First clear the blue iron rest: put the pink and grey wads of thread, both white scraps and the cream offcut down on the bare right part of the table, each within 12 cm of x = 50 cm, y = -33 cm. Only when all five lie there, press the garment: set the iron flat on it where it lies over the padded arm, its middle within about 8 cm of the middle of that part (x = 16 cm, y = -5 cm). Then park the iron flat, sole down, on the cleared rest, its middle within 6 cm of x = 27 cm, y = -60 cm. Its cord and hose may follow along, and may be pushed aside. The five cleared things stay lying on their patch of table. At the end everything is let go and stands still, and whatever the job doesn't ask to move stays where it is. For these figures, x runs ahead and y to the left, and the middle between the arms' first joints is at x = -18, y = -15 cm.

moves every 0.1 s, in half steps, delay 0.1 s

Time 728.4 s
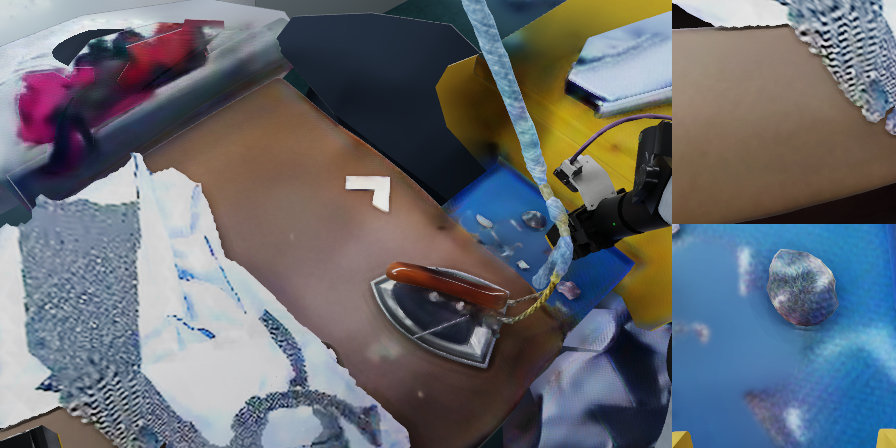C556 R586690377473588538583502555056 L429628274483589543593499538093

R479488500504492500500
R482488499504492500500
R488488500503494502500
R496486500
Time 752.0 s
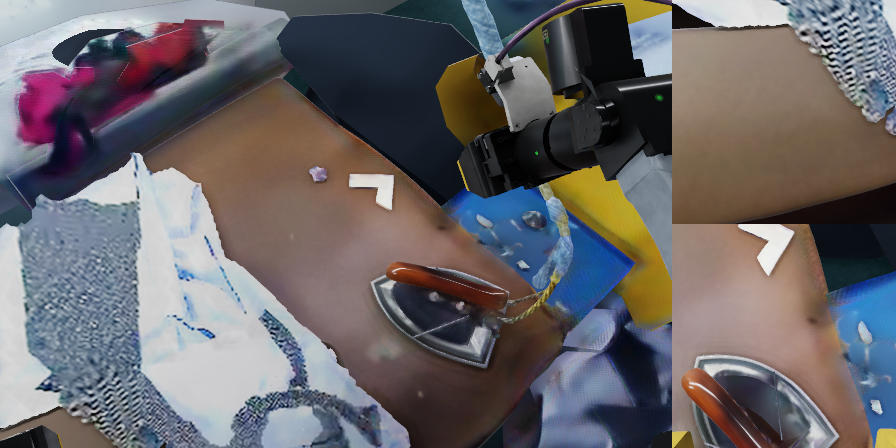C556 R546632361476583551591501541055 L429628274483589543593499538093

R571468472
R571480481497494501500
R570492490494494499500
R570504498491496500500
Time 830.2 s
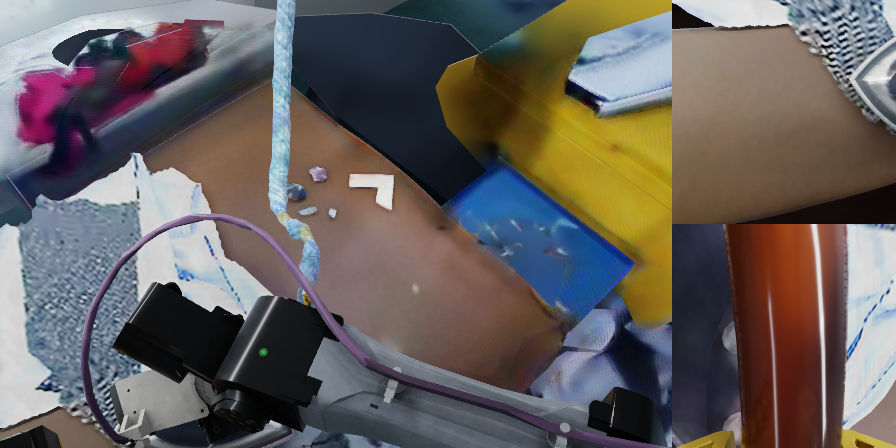C556 R466656305467589531466458584028 L429628274483589543593499538092

R563592467478500462490
R559588469480500463490
R552584470480500466490
R547574474483500469490
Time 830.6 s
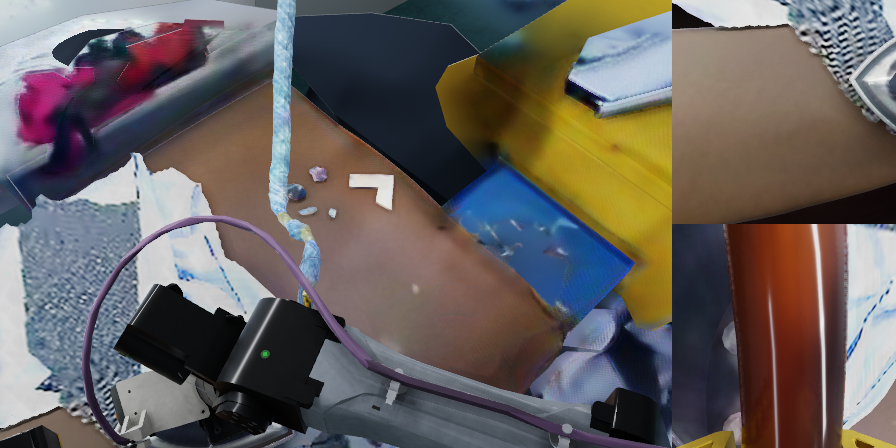C556 R466656305466589532466457584028 L429628274483589543593499538092

R542568478484500472490
R539562481485502473490
R532554484486502476490
R529550486489500480490
R525544489489502482490
R521538491491502483490
R518534492492502486490
R518534492492502486537
R518534492492502486537
R517534494492502486529
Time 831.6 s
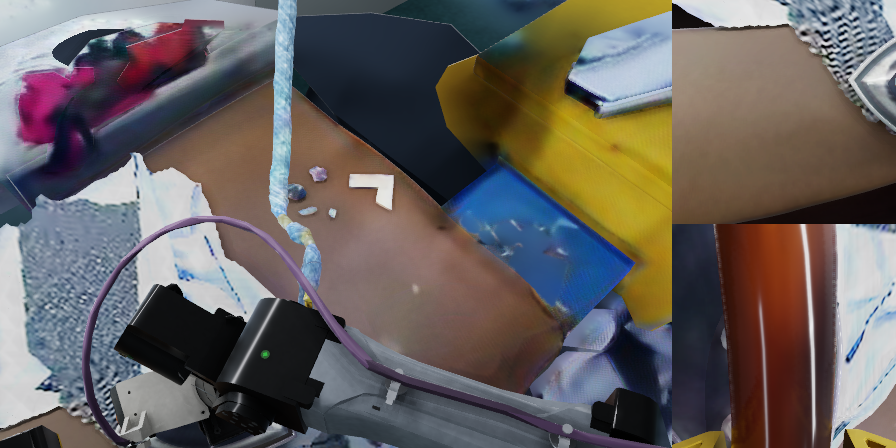C556 R465655305465588532467457584062 L429628274483589543593499538092

R525542493492502482500
R527544493490502481500
R526544492490502481500
R526544492492502482500
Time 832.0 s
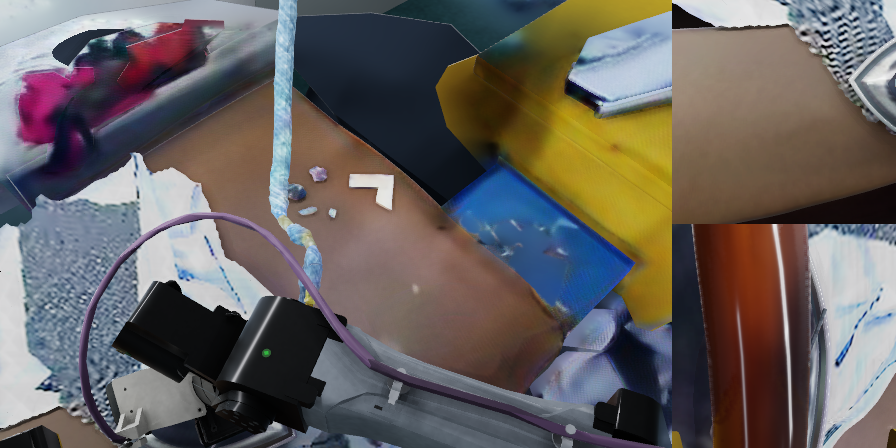C556 R465655305465588532467457584063 L429628274483589543593499538092

R511524501496502491500
R495506509500502500500
R491504511
R492504509
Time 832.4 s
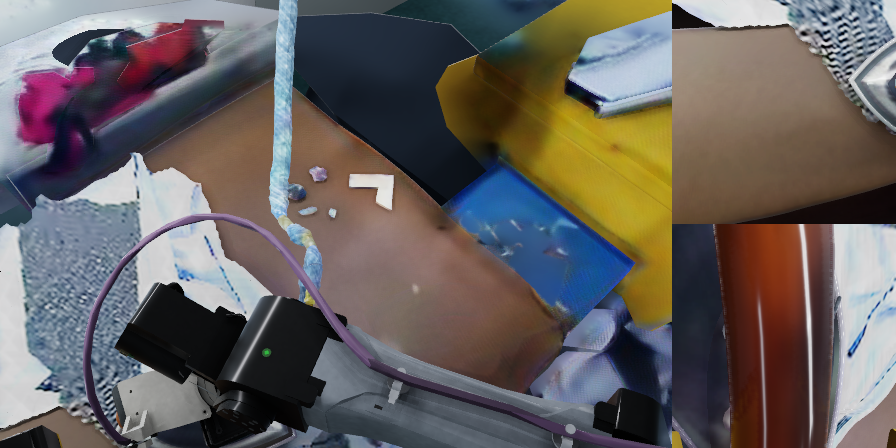C556 R466656305467589531466458585063 L429628274483589543593499538092

R491504508
R491504508
R491504508
R491504508
R492504507
R490502506
R491498504
R492496502
R495494501
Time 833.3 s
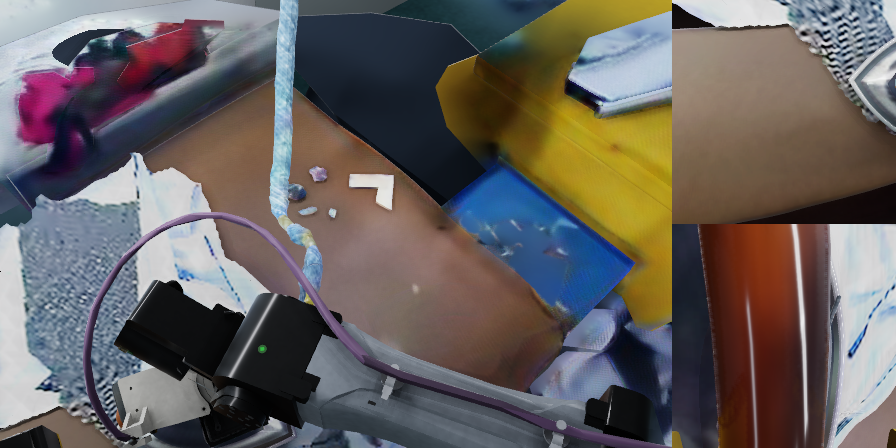C556 R466657306468589531467459585063 L429628274483589543593499538092

R495496501
R496496502
R497498501
hold
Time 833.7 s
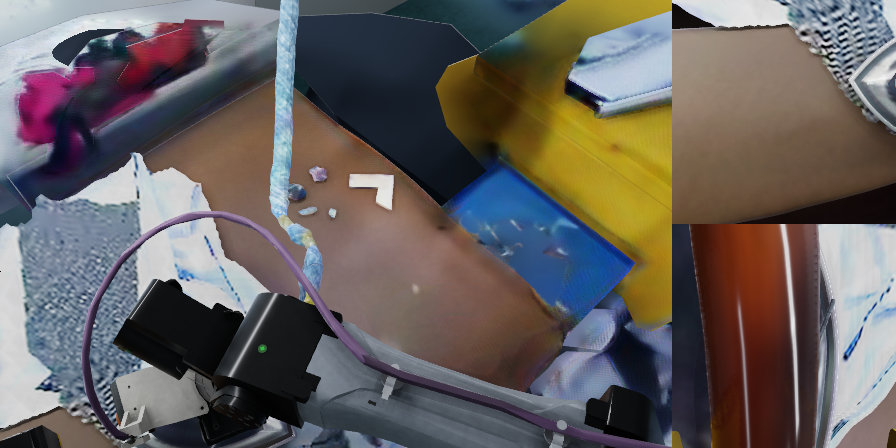C556 R465656306467589531467458585063 L429628274483589543593499538092

hold
hold
hold
R500500500501500498460
